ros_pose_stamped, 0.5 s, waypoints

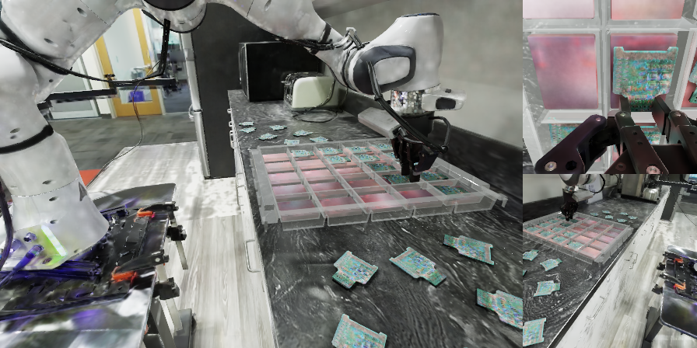R 798 -52 27, 18 -3 -98, 10 99 -1, 29. Camera 334 -521 324, 17 88 -45, 98 -21 -3
pose: {position: {x: 0.7985, y: -0.0523, z: 0.0274}, orientation: {x: 0.050, y: 0.994, z: -0.010, w: 0.092}}
gripper: {position: 0.0287}

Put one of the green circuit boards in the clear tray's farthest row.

pose: {position: {x: 0.7952, y: -0.0513, z: 0.0312}, orientation: {x: 0.042, y: 0.995, z: -0.005, w: 0.092}}
gripper: {position: 0.0437}
